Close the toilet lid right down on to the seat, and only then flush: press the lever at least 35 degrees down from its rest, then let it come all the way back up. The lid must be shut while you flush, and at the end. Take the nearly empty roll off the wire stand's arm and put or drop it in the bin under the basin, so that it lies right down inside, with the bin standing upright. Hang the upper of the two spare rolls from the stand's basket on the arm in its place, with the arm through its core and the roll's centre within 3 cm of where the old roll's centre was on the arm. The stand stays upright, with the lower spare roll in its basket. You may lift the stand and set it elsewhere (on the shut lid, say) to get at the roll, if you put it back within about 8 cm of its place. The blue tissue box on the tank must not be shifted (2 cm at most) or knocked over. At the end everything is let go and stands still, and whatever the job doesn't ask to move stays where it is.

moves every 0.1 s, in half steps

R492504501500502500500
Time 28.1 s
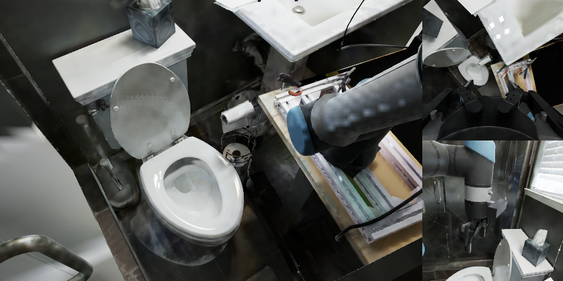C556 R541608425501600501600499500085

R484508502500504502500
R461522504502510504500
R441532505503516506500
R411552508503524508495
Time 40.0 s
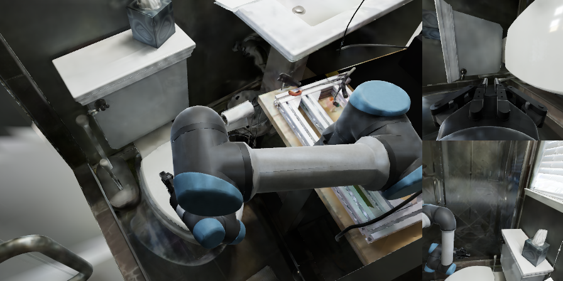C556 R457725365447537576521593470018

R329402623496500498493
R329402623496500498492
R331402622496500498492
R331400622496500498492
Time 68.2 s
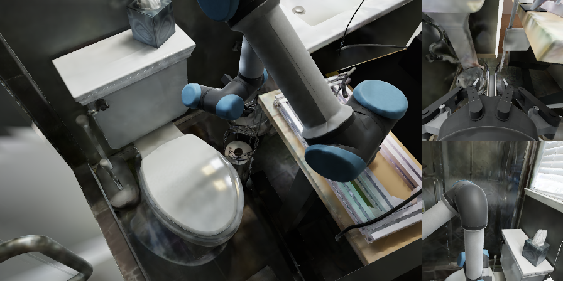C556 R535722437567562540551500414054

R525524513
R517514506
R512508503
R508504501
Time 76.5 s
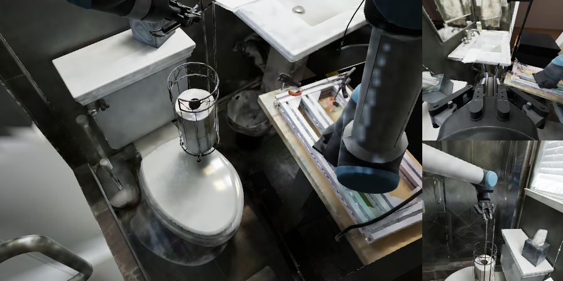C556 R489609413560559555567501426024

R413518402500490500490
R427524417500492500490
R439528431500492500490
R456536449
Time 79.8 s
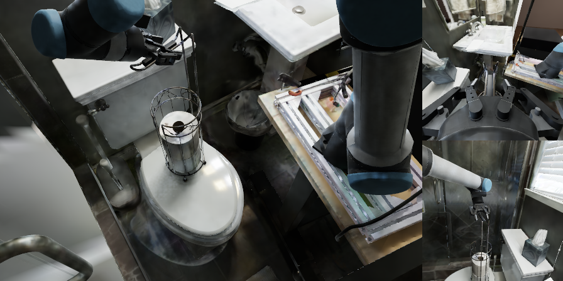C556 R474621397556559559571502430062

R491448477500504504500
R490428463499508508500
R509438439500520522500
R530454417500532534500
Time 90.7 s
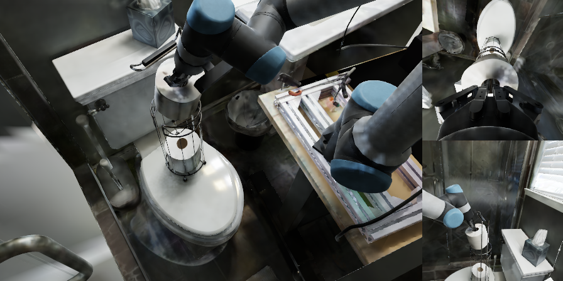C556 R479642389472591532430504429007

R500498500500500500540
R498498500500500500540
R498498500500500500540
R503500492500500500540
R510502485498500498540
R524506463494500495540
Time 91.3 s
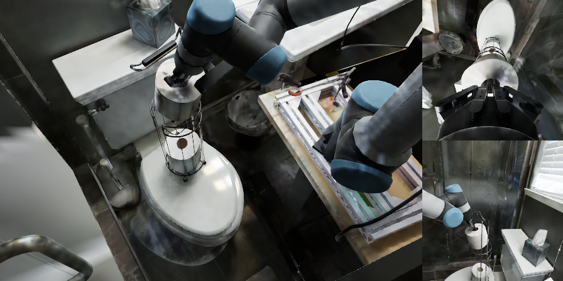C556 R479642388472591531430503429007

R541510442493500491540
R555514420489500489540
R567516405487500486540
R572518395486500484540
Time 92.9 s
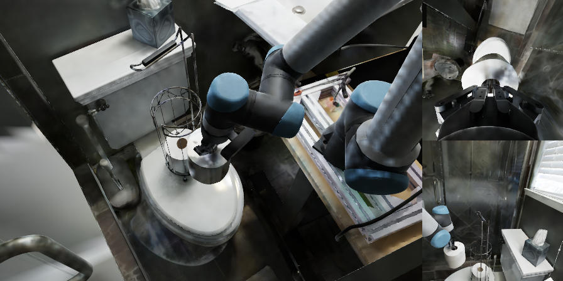C556 R498681360488598516430503428007

R510704503496500496540
R509704505496500496540
R509706505496500496540
R509706505497500494540
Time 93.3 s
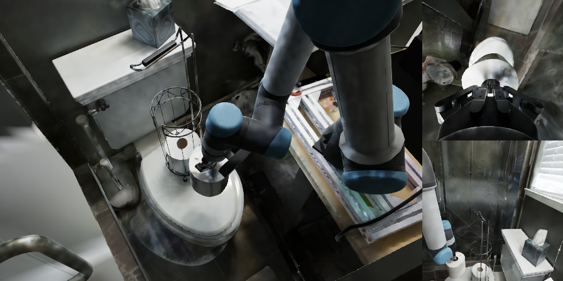C556 R498705361489598515430503428007

R509706505495500493540
R510700503496500496540
R508696503496500496540
R508670503496500498540
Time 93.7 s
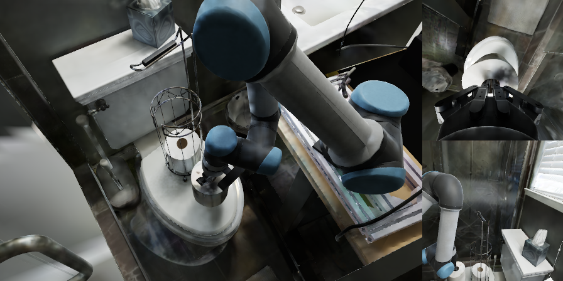C556 R499729361491599513430504428007

R508646503496500498540
R508614503498500498540
R508588503498500498540
R506568501498500498540
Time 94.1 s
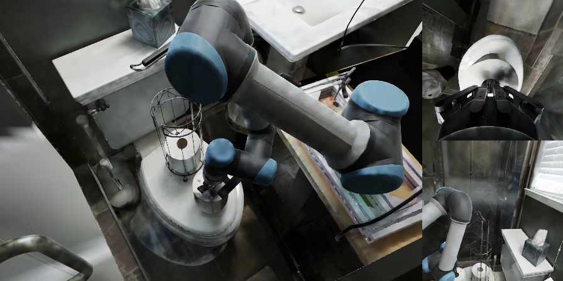C556 R499744362492599513430503428007

R506554501498500498540
R506538501500500500540
R506526501500500500540
R504516500500500500493
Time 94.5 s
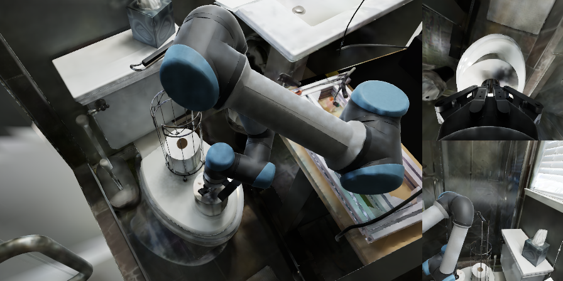C556 R499749362492599512431503428007

R504510500500500500493
R504506500500500498493
R504504500
R504504500
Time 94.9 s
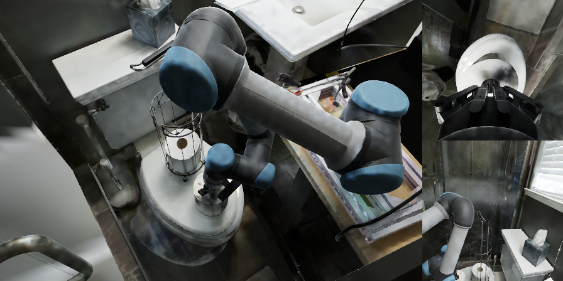C556 R499749362492599513431504428006

R504502500
hold
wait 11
R500490500
R498482500
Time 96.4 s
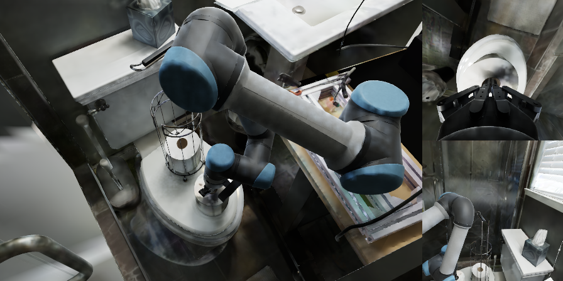C556 R500749362493599513431504428001

R498456498
R498432498
R496404496
R496384496
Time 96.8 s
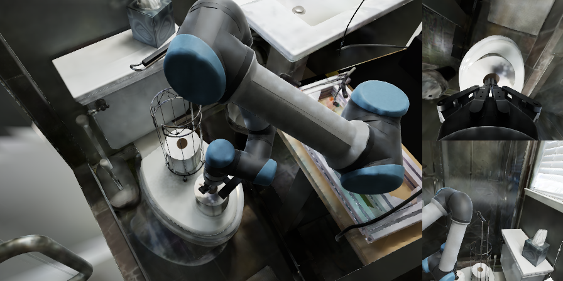C556 R500742362493599513431504428001

R492356499499492494499
R490334501499484488499
R485312504500478482499
R485298508501472476499
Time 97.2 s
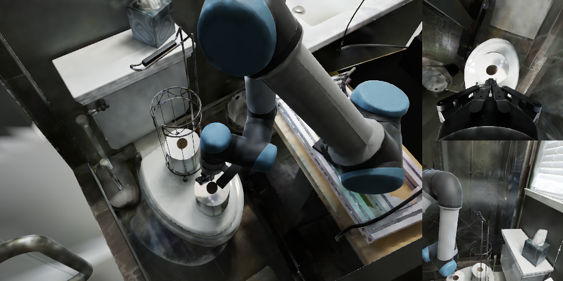C556 R498724362497599512434507425001

R483288508501468474499
R483282510499466472499
R481278510499466472499
R481276512499466472499
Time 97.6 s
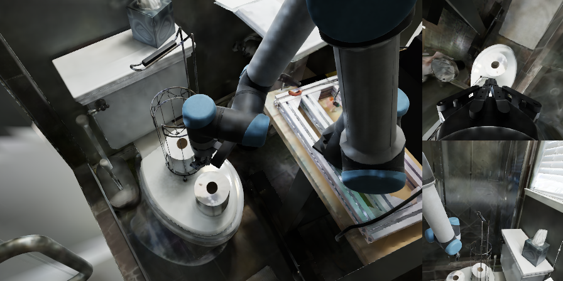C556 R496698364507599512446514417001

R481276512499464470499
R479278512499464470499
R478282514500460466514
R476286515500456464505
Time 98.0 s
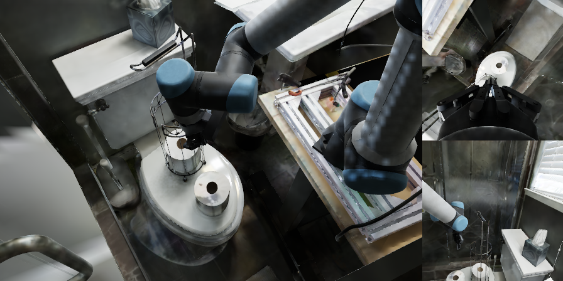C556 R493673365518597514462520410001

R476294519501452460514
R475300521501446456514
R473310523501442452516
R471316525500438448519
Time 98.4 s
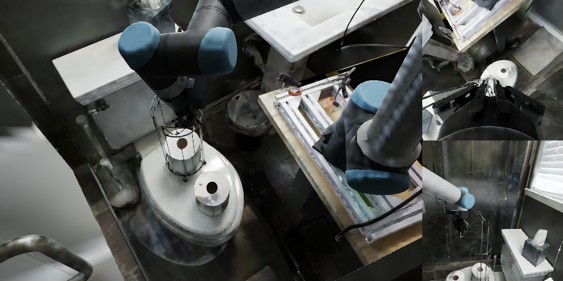C556 R490649368532593519486525404014

R469322527500436446526
R469326529500434444524
R466332532501432442525
R464336534501432442523
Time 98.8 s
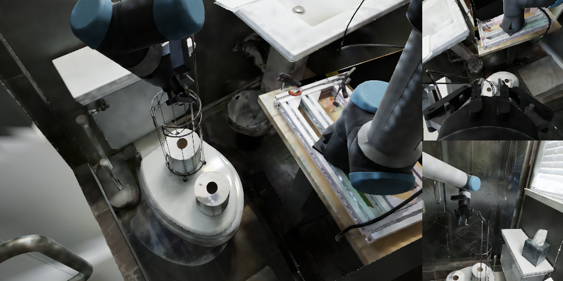C556 R487628372546583530518524405038

R457358545499434441520
R448380554498434443517
R436416571498438445510
R424446586500440448508
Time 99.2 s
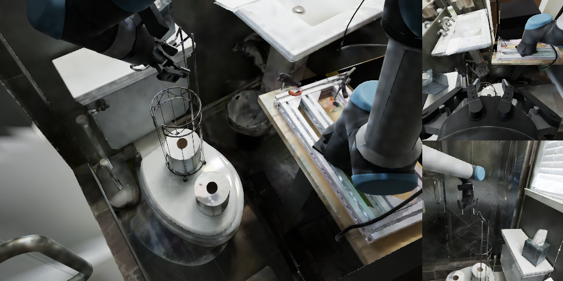C556 R481613378554572544548516414056

R423474590499446454500
R423490590501452458500
R437500573500462468500
R449504559501472476500
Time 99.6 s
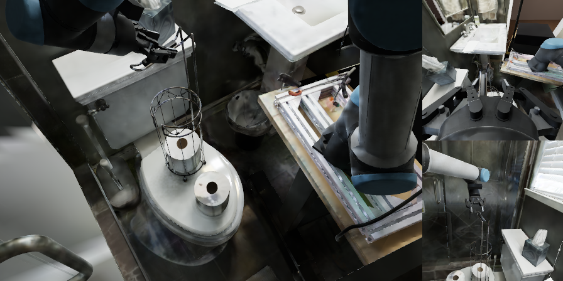C556 R473611388556562555567505426058

R465504538500482484500
R479502522501490492500
R489502511500494496500
R493502505
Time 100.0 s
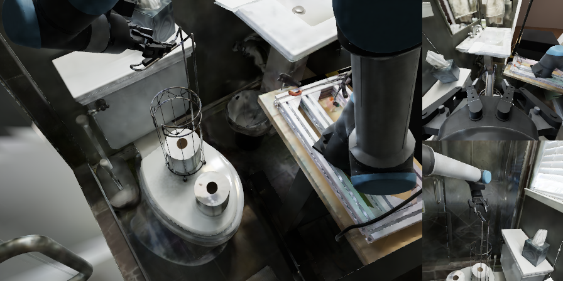C556 R470611392556559559571502430058

R496502504
R496502502
hold
hold
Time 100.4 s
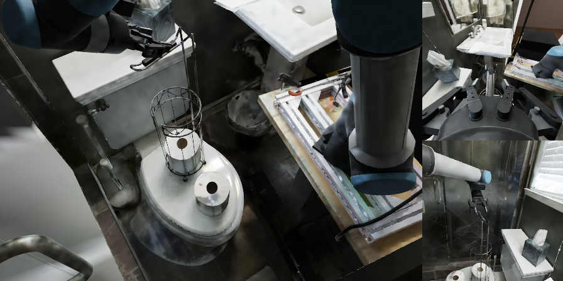C556 R470611392555559559572502430058

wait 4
R504506504
R509512509
R518526520
R525538529
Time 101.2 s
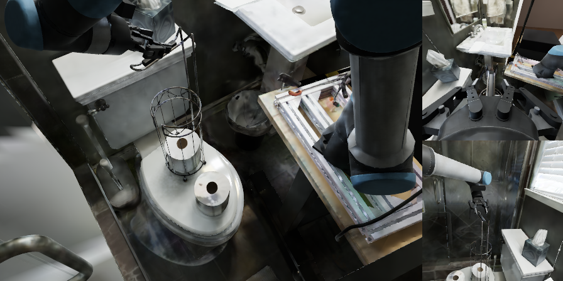C556 R470613393555559559572502430058

R532546536500500500495
R536550540500500500495
R534546536500498500494
R531538532
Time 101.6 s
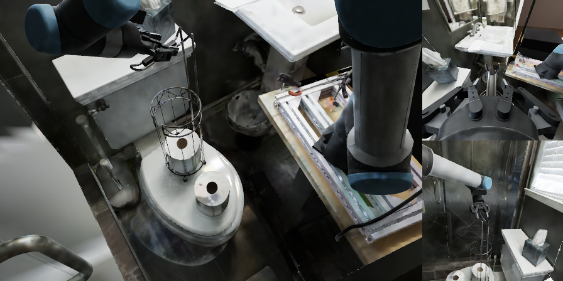C556 R473619398555559559572502431053

R524526523
R517514514
R511506507
R507502505
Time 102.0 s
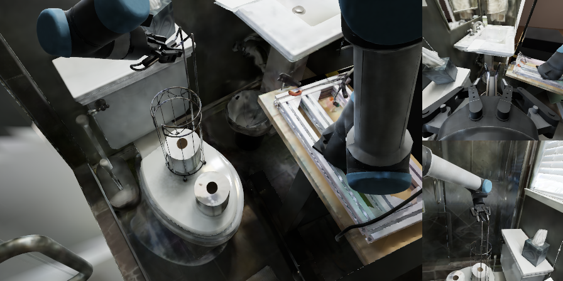C556 R475622400555559559572502431052

R506498503500500500460
R504498500500500500460
R504498500500500500460
hold
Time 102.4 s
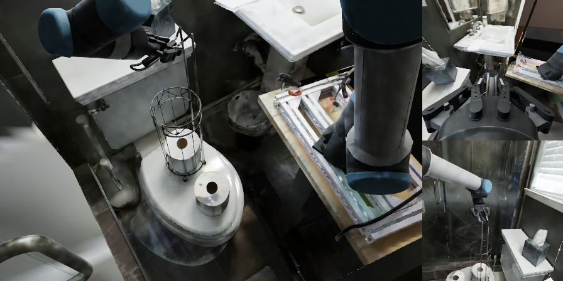C556 R476622400555559559572502431039

R502498500500500500461
R500498500500500500476
R500498500500500500476
R500498500500500500476
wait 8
R498490500
R498480500
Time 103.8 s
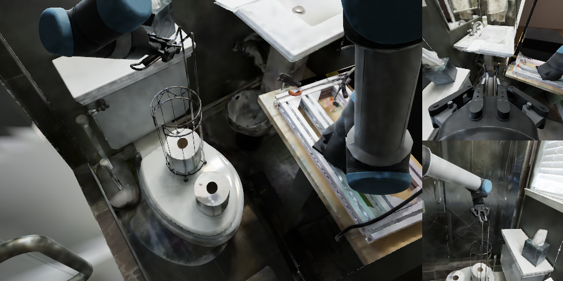C556 R476621400555559559572502431024

R498466500
R498456500
R504450504
R509448511500502500490
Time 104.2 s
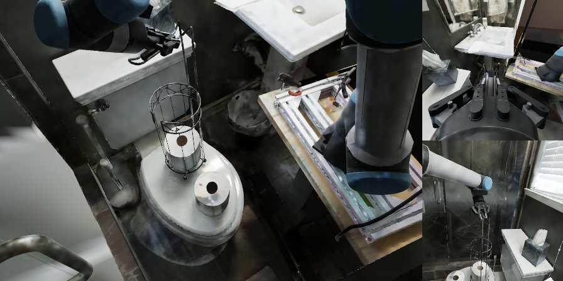C556 R476618400555559559572502431024

R523452525500504500490
R534456536500506500490
R552464556500508500490
R566470572500510498490
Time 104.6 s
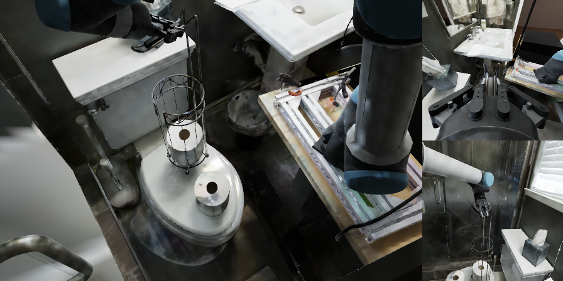C556 R479612403556559558571502430024

R583478588500512498490
R595484599498514498490
R603488606498514498490
R606492611498516498490
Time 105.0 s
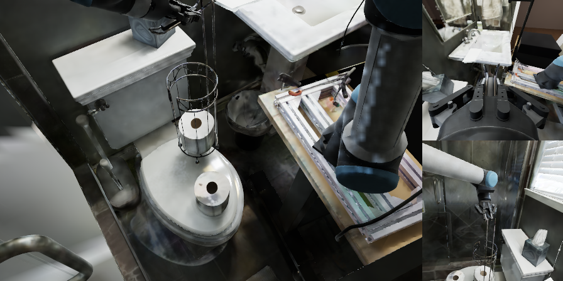C556 R490609416560559554567501425024

R608492611500516498490
R608492613500516498490
R610494613500516498490
R610494613500514498490
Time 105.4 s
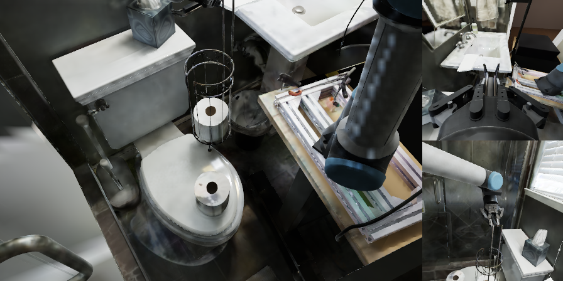C556 R503608429564559550561500421024

R605502606500514498490
R599510600500512498490
R587530586500510500490
R578548573498506500490
